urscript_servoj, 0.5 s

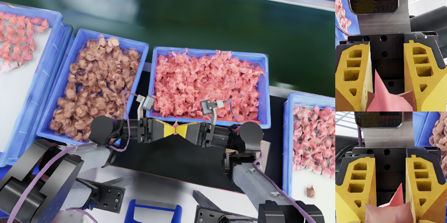R joints 11 93 26 63 -79 72, 254 -14 186, 0 100 -1, 25 -1 -97, 25. L joints -14 96 16 87 64 -82, 248 12 184, 19 -98 6, -25 0 97, 24. Camera 150 1 772, 24 5 -97, 21 -98 0
servoj([0.1985, 1.6301, 0.4595, 1.1022, -1.3760, 1.2535]) # right
rq_move(186) # right
servoj([-0.2516, 1.6674, 0.2838, 1.5148, 1.1188, -1.4391]) # left
rq_move(190) # left

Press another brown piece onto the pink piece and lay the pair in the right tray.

servoj([0.1985, 1.6301, 0.4600, 1.1022, -1.3702, 1.2535]) # right
rq_move(196) # right
servoj([-0.2526, 1.6674, 0.2838, 1.5141, 1.1111, -1.4382]) # left
rq_move(118) # left
